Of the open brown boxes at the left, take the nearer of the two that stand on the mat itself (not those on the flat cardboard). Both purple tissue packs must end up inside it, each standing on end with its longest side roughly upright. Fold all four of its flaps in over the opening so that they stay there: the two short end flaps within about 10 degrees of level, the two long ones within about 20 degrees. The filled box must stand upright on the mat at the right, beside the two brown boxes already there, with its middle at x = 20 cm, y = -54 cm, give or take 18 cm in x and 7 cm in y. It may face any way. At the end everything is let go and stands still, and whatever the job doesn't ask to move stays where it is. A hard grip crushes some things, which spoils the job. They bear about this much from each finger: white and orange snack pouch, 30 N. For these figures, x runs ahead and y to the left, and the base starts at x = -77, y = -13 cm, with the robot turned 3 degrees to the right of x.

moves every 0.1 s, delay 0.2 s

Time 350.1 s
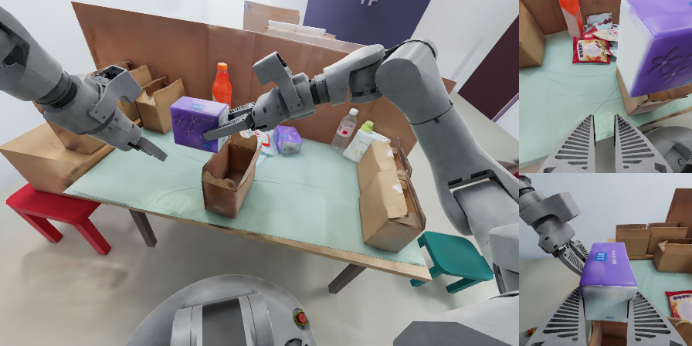C543 R478574363418556512516503599076e597566307 L442595357524583550590500456034e386484252 E485545

R514501513501502488490e504460517
R519499516501504489490e506462512
R522498516501504490490e507465507
R524497517501505491490e507469504
R523496516501505493490e507474502
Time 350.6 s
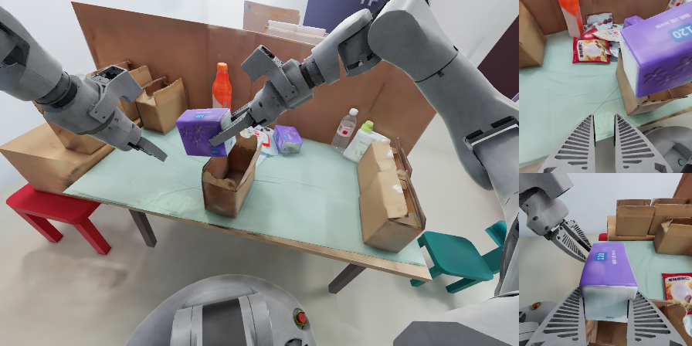C543 R483578365430571511518502598076e598549315 L442595357524583550590500456034e386484252 E485545

R521496514501505494490e507479500
R518497512501504496490e506483499
R514497510501503497490e505488498
R509498506e503493499
R504499503e501497500
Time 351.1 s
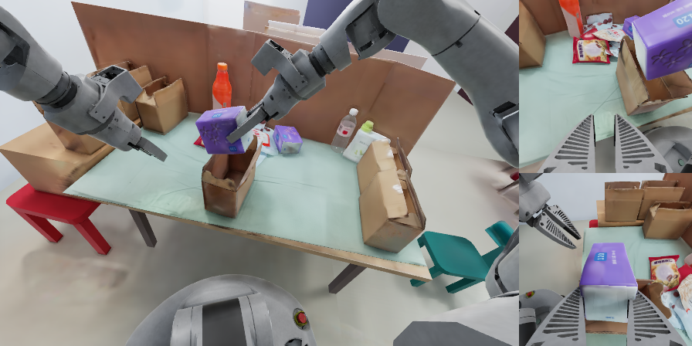C543 R493578370439578515524500597075e601538316 L442595357524583550590500456034e386484252 E485545

R502502501
R501502501
R501502501
R501502501
R501502501
R500502501
hold
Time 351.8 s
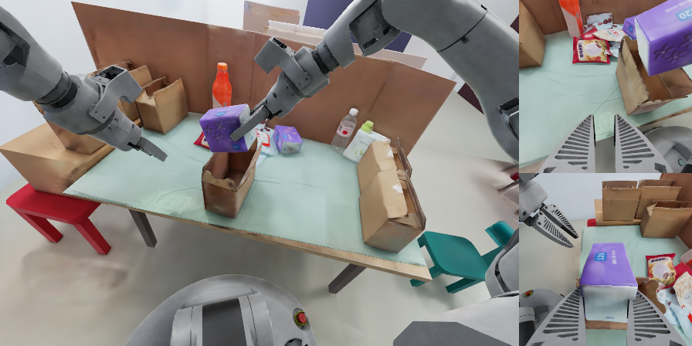C543 R494577371440578516525500597075e602537315 L442595357524583550590500456034e386484252 E485545

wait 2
R500500501513483496490
R500500501527465493490
R499495495534454491490e523494480
R501496494536450490490e520498481
R502497494536451489490
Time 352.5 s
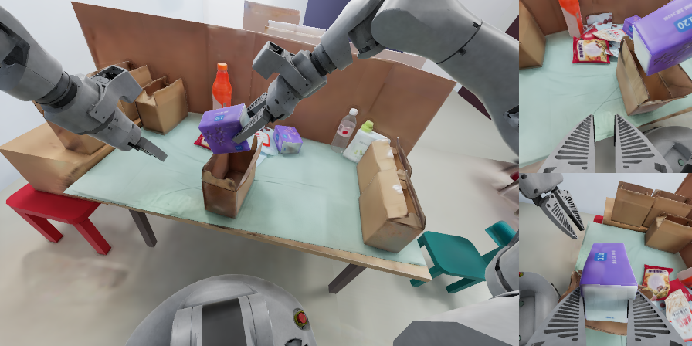C543 R494578373440578517499478598075e605536313 L442595357524583550590500456034e386484252 E485545

R503499496536452490490
R503501496535452490490
R503504495535451489490
R502504495537450489490
R502504495537449489490
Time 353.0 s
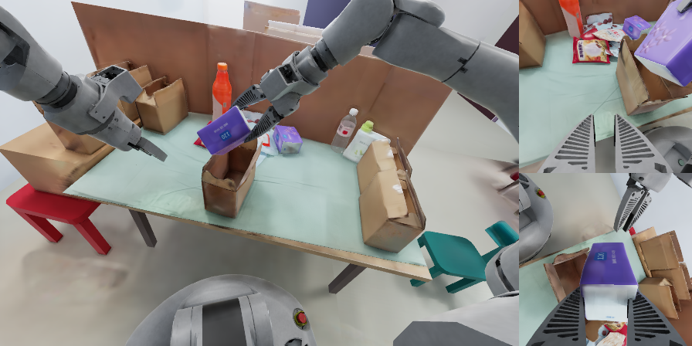C543 R493576371440578517434440544075e610537308 L442595357524583550590500456034e386484252 E485545

R501503495537448489490
R501501495538448488490
R501501494537448488490
R501503492534450488490
R501507490532452489490
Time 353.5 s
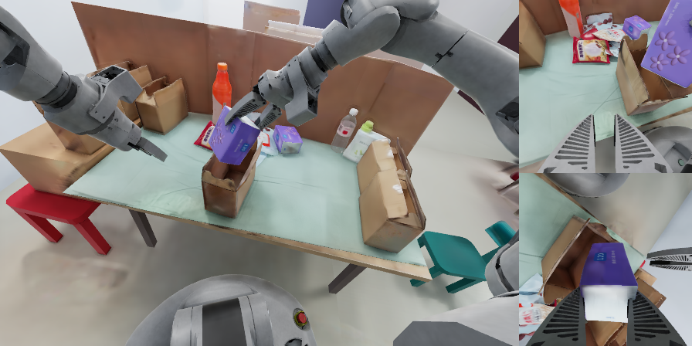C543 R493576370441578519426456449075e604537313 L442595357524583550590500456034e386484252 E485545

R502509490534450488490
R504503493527460490490
R508500493521469491490e509493495
R510499493515477492490e508493495
R507497494510485495490e506494496
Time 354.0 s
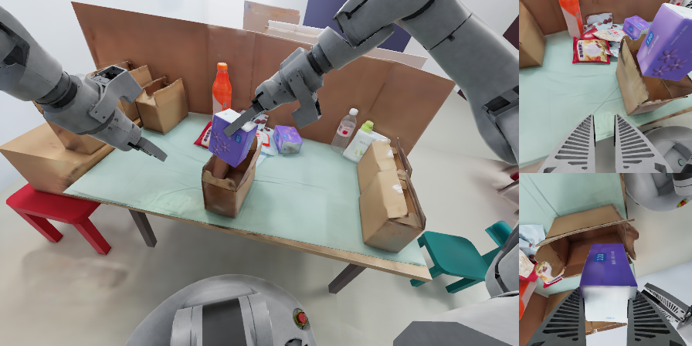C543 R492579369440577518458489410075e599538317 L442595357524583550590500456034e386484252 E485545

R502495495504494498490
R500497499
R499498500
R499498499
R499498499
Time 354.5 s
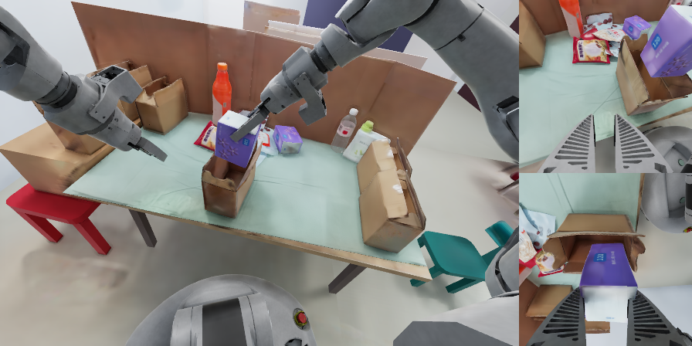C543 R495579368442579517473501404075e601536317 L442595357524583550590500456034e386484252 E485545

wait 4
R495503498498501496490
R491506495497503493490
R487507493496503491490e479469516
R491504500499502495490e491474507
R492496508503501500490
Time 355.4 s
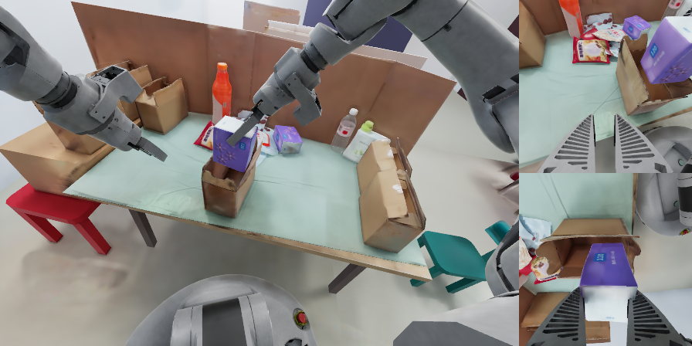C543 R493583365448584514471498404075e596534320 L442595357524583550590500456034e386484252 E485545

R494507504
R495514500
R495516499e506494497
R495516499e507491496
R494504504
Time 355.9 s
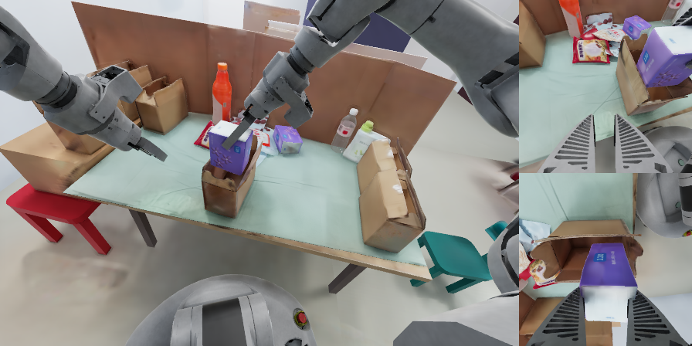C543 R490589365452586514469498405075e594530321 L442595357524583550590500456034e386484252 E485545

R495509502
R497515499
R498516499e504498497
R499516501e504496497
R497507503500500502490
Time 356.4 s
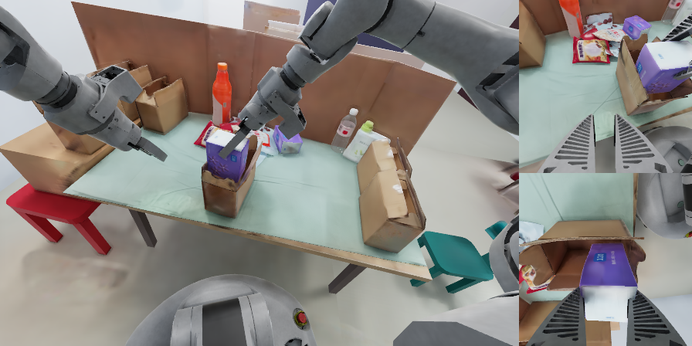C543 R488594365451586515469499405075e596529320 L442595357524583550590500456034e386484252 E485545

R498510501499500501490
R500515500498500501490
R499517500497500501490
R499518499e501501499
R499517499498500500490e501500499
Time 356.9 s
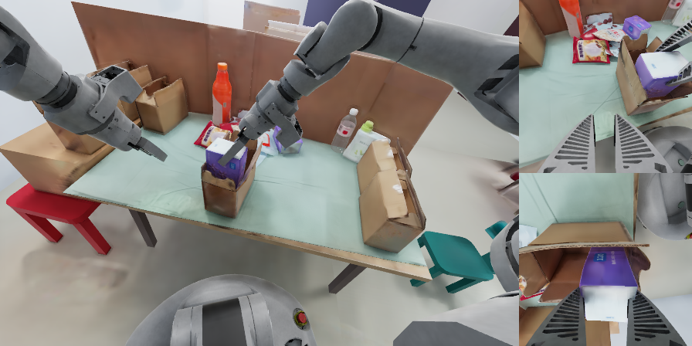C543 R488600365450585513470496405075e597530320 L442595357524583550590500456034e386484252 E485545

R497510501499500501490
R498510501499500501490
R499514499498500501490
R499516499497500501490
R499517499497499501490
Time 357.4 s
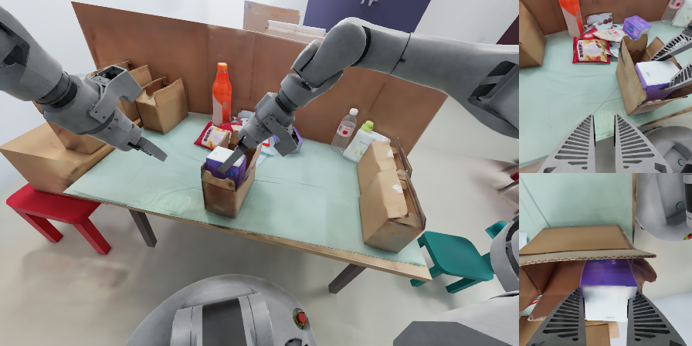C543 R487606365449585510469493405075e597531319 L442595357524583550590500456034e386484252 E485545

R499517499497499501490
R499517499
R500518499498500501490
R500518499497500501490
R500517499497500501490
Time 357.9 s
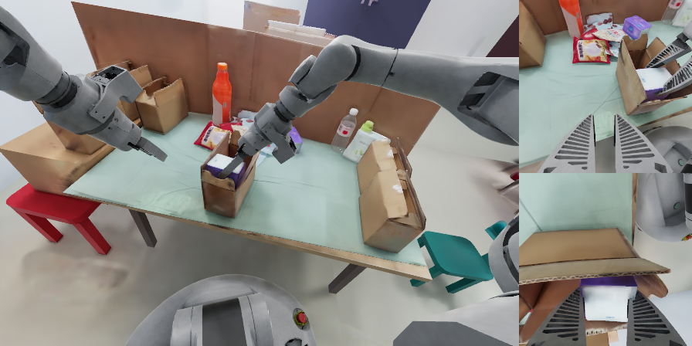C543 R487614364448585506470488405075e596534319 L442595357524583550590500456034e386484252 E485545

R499517499497500501490
R499518498
R499517498498500500490
R500514498
R500511499
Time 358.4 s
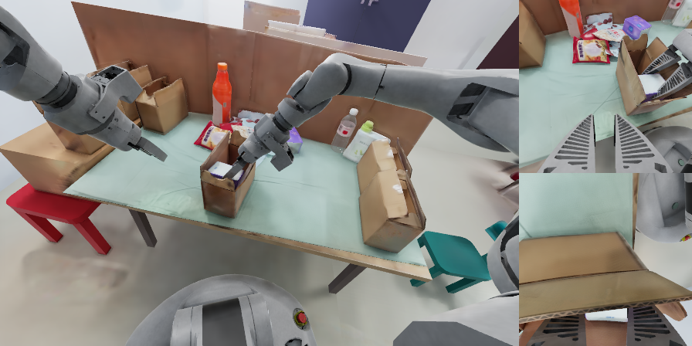C543 R487622364446584502470483406075e596538319 L442595357524583550590500456034e386484252 E485545

R500510499
R500510499
R500507499500500500514
R500504499500500500513
R500503500500499500512
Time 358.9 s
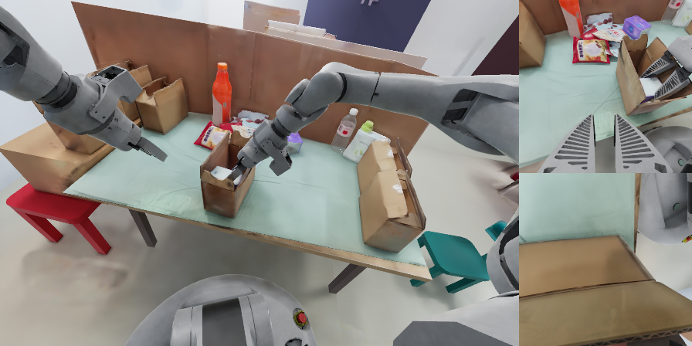C543 R487625364447584502470482406075e595540319 L442595357524583550590500456034e386484252 E485545

R500502499
R500503500
hold
hold
R501495500
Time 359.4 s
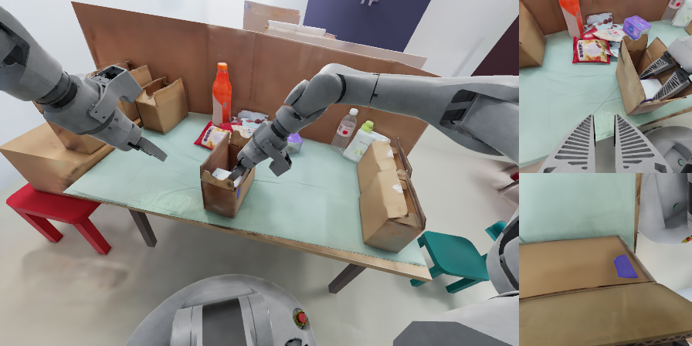C543 R486626364446584501470482406086e595540319 L442595357524583550590500456034e386484252 E485545

R501489500
R502484500
R501482500
R500481500
R500481500
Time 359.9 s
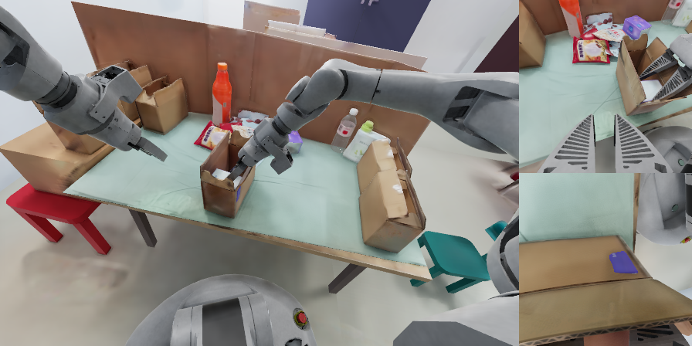C543 R487622364447585501470483406086e596538319 L442595357524583550590500456034e386484252 E485545

R501481500
R501481500
R500481500
R500485499
R503486499502500500500
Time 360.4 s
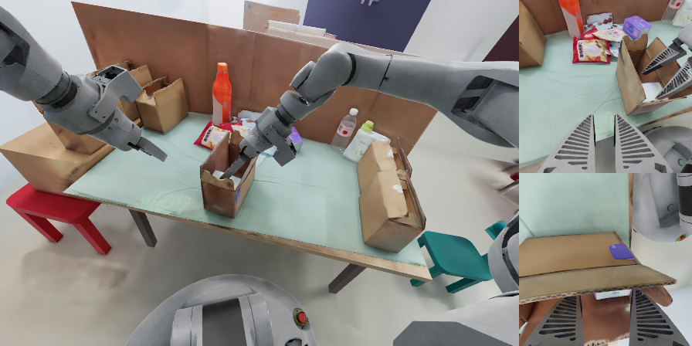C543 R488615364447585501470483406086e596535320 L442595357524583550590500456034e386484252 E485545

R505484500505499499500
R506483502506499498500e506486497
R506483502506498497500e505485498
R506482502507498497500
R507484502507498497500
